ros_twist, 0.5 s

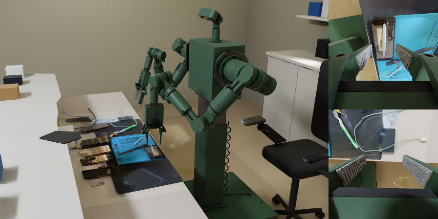R 315 -440 113, 29 0 -96, -1 -100 -1, 85. L 382 86 68, -2 -12 -99, 99 -12 0, 59. Camera 901 1677 860, -32 -88 -34, -94 34 0

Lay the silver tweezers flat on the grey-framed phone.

right_twist: {linear: {x: 0.000, y: 0.000, z: 0.000}, angular: {x: 0.00, y: 0.00, z: 0.00}}
right_gripper: {position: 0.085}
left_twist: {linear: {x: 0.002, y: -0.001, z: 0.108}, angular: {x: 0.00, y: 0.00, z: 0.00}}
left_gripper: {position: 0.060}
